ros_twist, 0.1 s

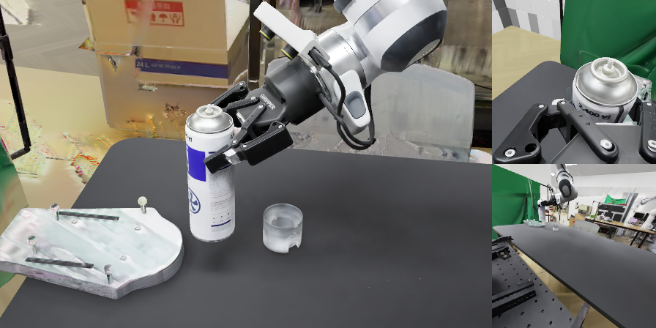R 490 415 212, -52 75 -42, 82 57 0, 61. Camera -153 218 617, 82 18 -54, 22 -98 0

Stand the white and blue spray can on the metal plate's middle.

twist: {linear: {x: 0.013, y: 0.144, z: -0.003}, angular: {x: 0.00, y: -0.01, z: -0.13}}
gripper: {position: 0.021}
